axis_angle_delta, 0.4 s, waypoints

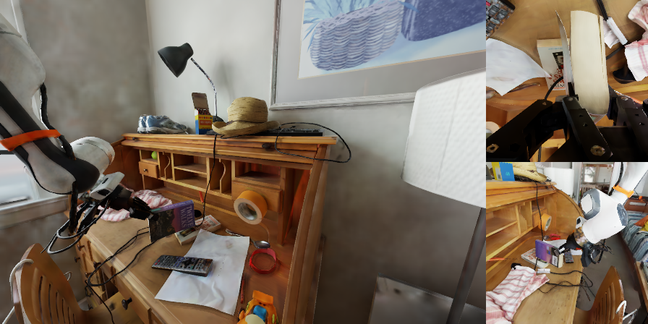R 536 -4 124, 69 -20 -69, 29 96 1, 29. Camera 318 -598 435, 77 61 -19, 62 -79 1

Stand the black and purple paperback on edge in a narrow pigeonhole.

position: 1.3 -0.6 6.0; rotation: -0.95 -0.05 0.31 1.3; gripper: 0.0
